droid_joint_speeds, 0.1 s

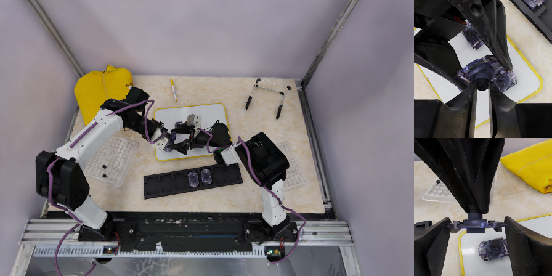R joints 33 119 52 75 -51 6, 327 73 144, 9 99 9, 100 -9 0, 64. L joints -20 99 82 -60 44 106, 323 90 163, -7 -71 -70, -76 49 -42, 13. Camera -82 -48 931, 46 -2 -89, 0 -100 2

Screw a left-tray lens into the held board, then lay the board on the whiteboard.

[-0.01, 0.01, 0.00, 0.02, -0.01, 0.00, 0.73, 0.01, 0.02, 0.03, -0.03, 0.02, -0.02, 1.00]
